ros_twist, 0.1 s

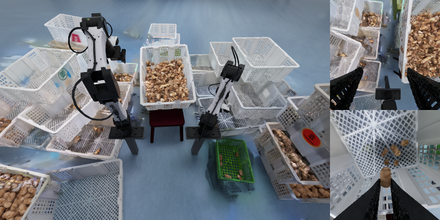R 274 -408 155, 0 -4 -100, -99 16 -1, 23. L 276 275 619, 47 -2 -88, 1 -100 2, 94. Camera -404 7 1039, 62 -1 -78, 0 -100 1

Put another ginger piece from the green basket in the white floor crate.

right_twist: {linear: {x: 0.083, y: -0.012, z: -0.127}, angular: {x: 0.06, y: 0.00, z: 0.11}}
right_gripper: {position: 0.017}
left_twist: {linear: {x: 0.000, y: 0.000, z: 0.000}, angular: {x: 0.00, y: 0.00, z: 0.00}}
left_gripper: {position: 0.094}
